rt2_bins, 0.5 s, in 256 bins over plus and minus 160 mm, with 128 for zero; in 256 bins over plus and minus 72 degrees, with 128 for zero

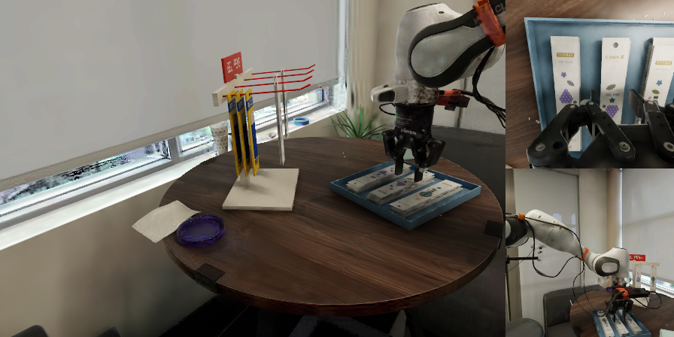R 559 -102 40, -1 0 -100, -97 26 1, 47. Camera 302 626 386, 67 -63 -39, -71 -70 -9

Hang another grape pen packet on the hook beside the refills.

0 128 128 128 128 128 128 119
